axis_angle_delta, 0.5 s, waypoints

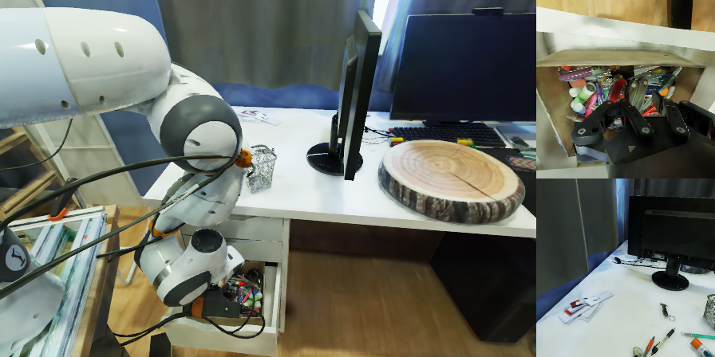R 289 178 -297, -2 18 -98, -95 29 8, 44. Camera 311 -322 500, 23 78 -58, 96 -29 0

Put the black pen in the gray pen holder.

position: 0.0 0.3 20.0; rotation: -0.07 0.06 -1.00 8.2; gripper: 4.3
